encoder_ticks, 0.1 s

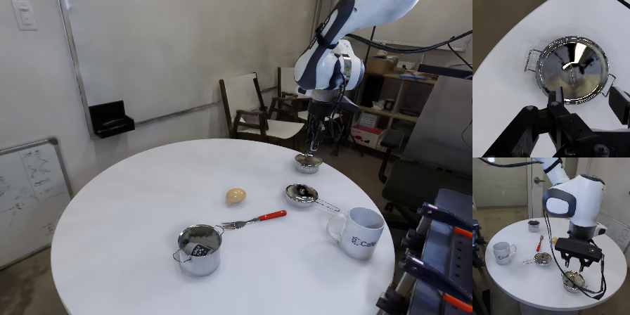R joints -13 50 -18 -98 27 146 -88, 575 -331 106, 3 0 -100, -66 75 -2, 52. Camera 245 531 513, 54 -70 -47, -78 -63 5
1901,2615,1840,929,2351,3710,1044,52

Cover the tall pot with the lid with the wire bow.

1892,2640,1836,973,2332,3677,1036,51
